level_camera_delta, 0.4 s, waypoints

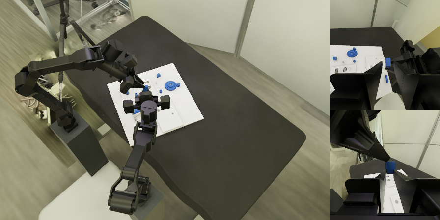R -80 940 642, -13 18 98, 99 -1 13, 12. L -95 906 658, 80 59 -14, 11 -38 -92, 26. Camera 1178, 0 86 51, 100 0 0

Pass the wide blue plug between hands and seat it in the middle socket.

R494495501500501500488 L500500500500500500501
